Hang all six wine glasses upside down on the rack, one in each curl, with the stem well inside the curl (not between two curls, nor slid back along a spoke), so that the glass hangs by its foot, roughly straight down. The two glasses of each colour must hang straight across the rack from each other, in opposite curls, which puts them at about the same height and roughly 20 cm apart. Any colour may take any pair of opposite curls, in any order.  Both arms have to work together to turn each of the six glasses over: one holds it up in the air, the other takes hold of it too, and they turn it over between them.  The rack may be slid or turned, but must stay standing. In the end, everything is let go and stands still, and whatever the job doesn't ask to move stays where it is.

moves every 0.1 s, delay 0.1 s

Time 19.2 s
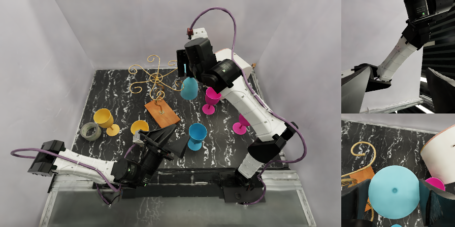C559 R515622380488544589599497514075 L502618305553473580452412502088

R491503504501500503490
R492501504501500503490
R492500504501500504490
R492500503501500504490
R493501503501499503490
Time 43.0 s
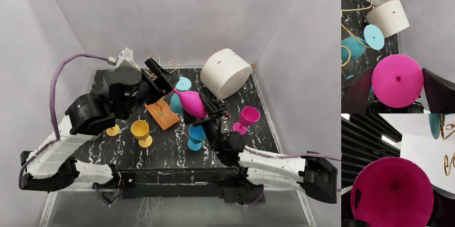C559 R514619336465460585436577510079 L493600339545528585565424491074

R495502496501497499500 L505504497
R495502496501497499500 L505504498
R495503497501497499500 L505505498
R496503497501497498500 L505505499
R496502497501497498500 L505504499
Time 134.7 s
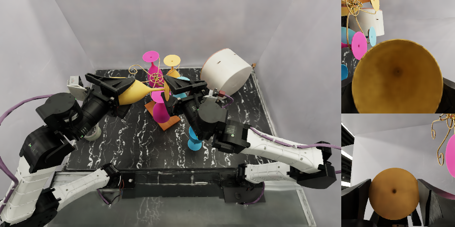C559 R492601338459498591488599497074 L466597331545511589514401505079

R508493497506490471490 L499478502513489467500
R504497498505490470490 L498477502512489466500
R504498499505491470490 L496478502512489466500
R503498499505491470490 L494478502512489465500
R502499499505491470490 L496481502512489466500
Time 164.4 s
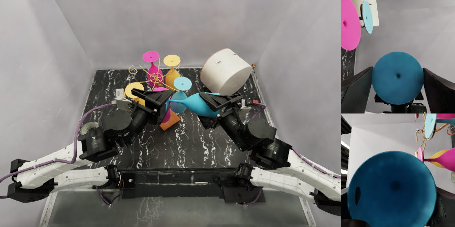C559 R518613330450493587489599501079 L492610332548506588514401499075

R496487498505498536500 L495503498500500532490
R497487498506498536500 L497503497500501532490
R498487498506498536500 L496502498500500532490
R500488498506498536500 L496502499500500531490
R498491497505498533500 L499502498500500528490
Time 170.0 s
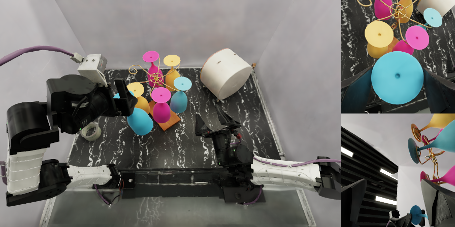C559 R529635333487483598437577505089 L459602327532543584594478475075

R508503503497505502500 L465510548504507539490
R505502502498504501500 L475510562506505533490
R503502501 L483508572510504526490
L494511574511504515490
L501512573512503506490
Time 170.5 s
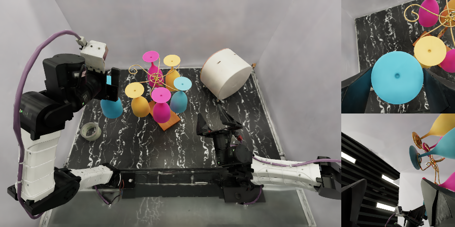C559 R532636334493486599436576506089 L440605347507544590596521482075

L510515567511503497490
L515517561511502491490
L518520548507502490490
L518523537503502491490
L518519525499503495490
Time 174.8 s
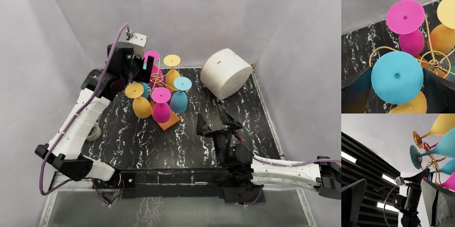C559 R532636334493486599435576506089 L463620378516544588595517474075

L499501523493498500490
L493499522494498499490
L491499520495498498490
L488497516497498498490
L487496515499498497490
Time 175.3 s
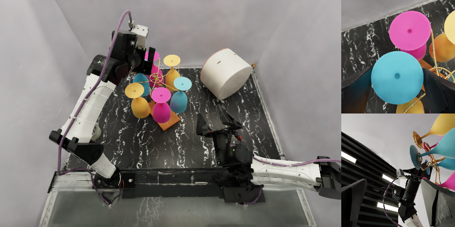C559 R532636334493486599435576506089 L463620386515550585596514475075

L488495514500499496490
L488493515502499495490
L488492511503498495490
L487492506503498495490
L488492504503498495490
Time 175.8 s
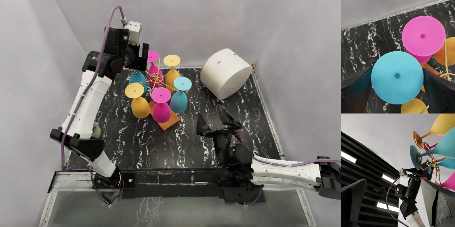C559 R532636334493486599435576506089 L458620390515551585597510477075

L487493503503499496490
L487491499504498495490
L488488496505498495490
L489486493505498494490
L490484493505498494490
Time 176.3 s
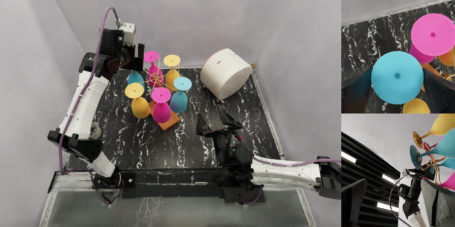C559 R532636334493486599435576506089 L454622390515551585598506479075

L493486491505498494490
L496489490504498494490
L500492489503498495490
L503490490504499496490
L504492496503499498490
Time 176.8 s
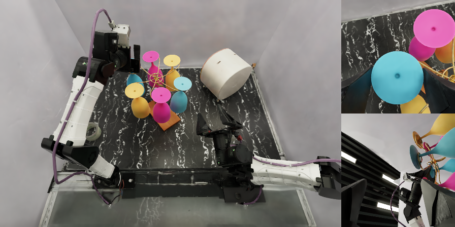C559 R532636334493486599435576506089 L452621386516550585598501481075

L502495501503499500490
L502495503503499500490
L501495503
L501495503
L501495503
L501495503
L501495503
L501496503
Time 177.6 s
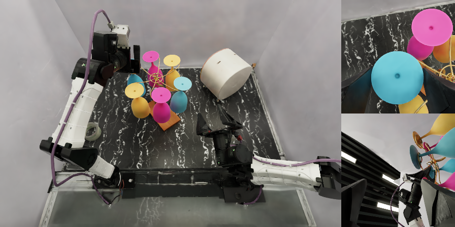C559 R532636334493486599435576506089 L453620385516549586598500481075

L499497502
L498498501
L498499501
hold
hold
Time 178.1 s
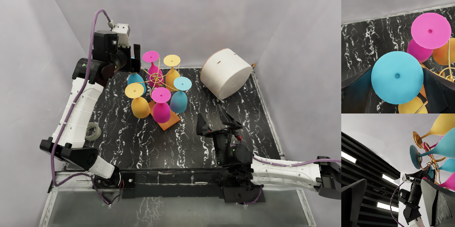C559 R532636334493486599435576506089 L453619386516547587598500482075

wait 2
L500498499501500500490
L500497498503500499490
L500501498503500499490
L500506498503500499490
L500507498
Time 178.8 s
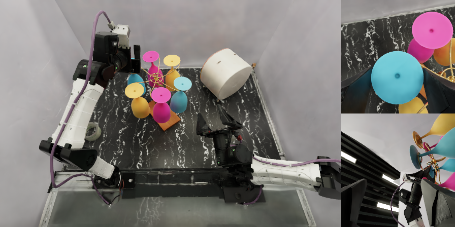C559 R532636334493486599435576506089 L453621386515547587598500482075

L500508499
L501507499502500499490
L500506498501500500490
L501503500
L502502501500500500490
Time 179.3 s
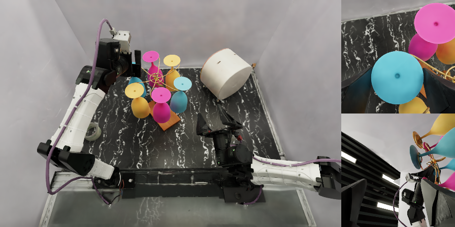C559 R532636334493486599435576506089 L452625386515547587598500483075

L502500501500500500514
L502499500500500500514
L501499501500500500513
hold
hold
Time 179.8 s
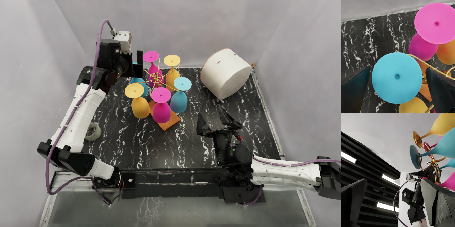C559 R532636334493486599435576506089 L453626386515547587599501483088

hold
hold
hold
hold
L501496498498500500500
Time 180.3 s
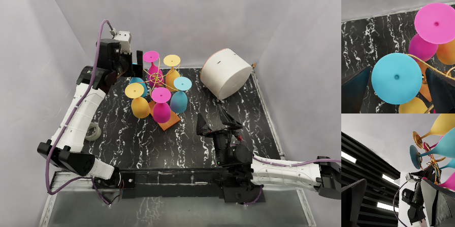C559 R532636334493486599435576506089 L453625386515547587599501483088

L500494496495500501500
L499485496495500501500
L498481495496500500500
L490471483500499497500
L482463471503498495500
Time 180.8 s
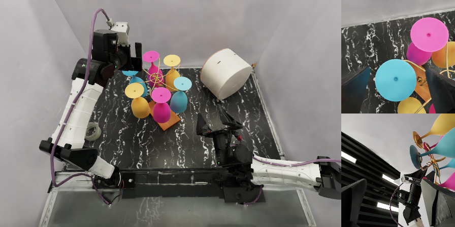C559 R532636334493486599435576506089 L453616386516544588599499483088

L476466465504497495500
L472466462504496495500
L475471466505497496500
L481477474504498497500
L490491484
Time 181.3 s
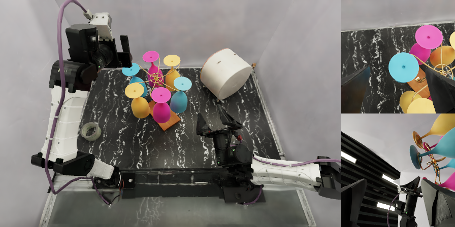C559 R532636334493486599435576506089 L446602377513536592599496488088

L495500492
L497505495497501499500
L498505496497501499500
L498505496
L498504496
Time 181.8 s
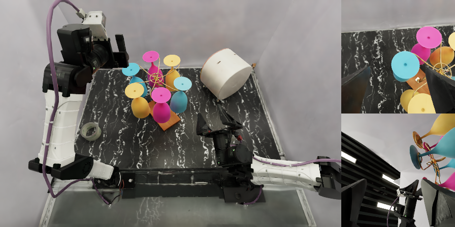C559 R532636334493486599435576506089 L444600375512535593599495489088

L498503497
L499502497
L500501497
L500500498
hold
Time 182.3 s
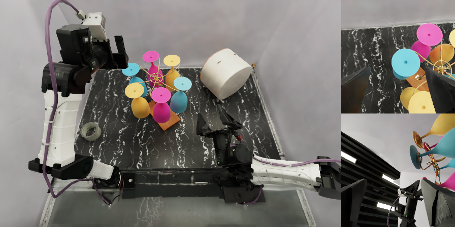C559 R532636334493486599435576506089 L444601374513537592599494488088

hold
hold
hold
L500502502
L500502502
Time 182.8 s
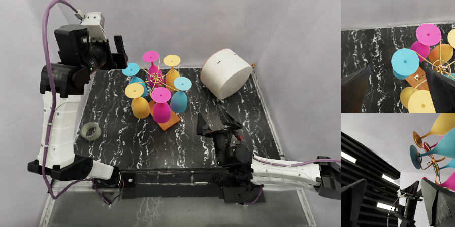C559 R532636334493486599435576506089 L444601373514536592599494488088

L500502502
L500502502
L500502502
L500502502
L500502502
L500502502
L500502502
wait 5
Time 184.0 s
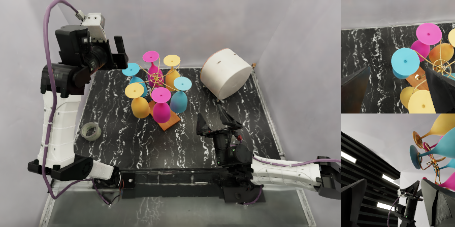C559 R532636334493486599435576506089 L444601373514536592599494488088

done
